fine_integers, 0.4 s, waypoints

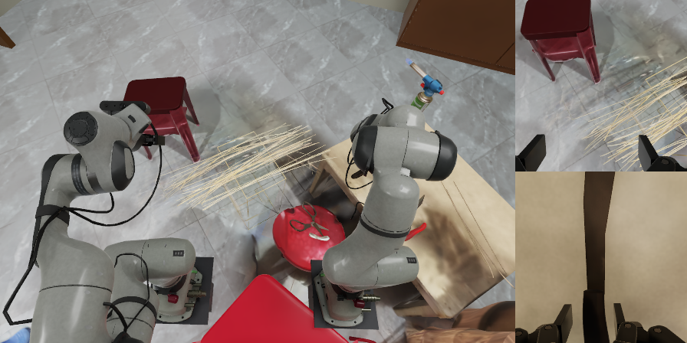R 495 -492 436, 0 1 -100, -84 -54 -1, 43. L 352 364 820, 50 1 -86, 0 -100 -1, 88. Camera -153 1 1594, 46 1 -89, 2 -100 0
49473,-49201,43601,-27492,15079,6,4316,35215,36405,82003,-30268,25,-8154,8820

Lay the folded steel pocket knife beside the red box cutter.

46029,-45104,48948,-29240,11371,452,4328,35215,36404,82005,-30267,26,-8154,8820
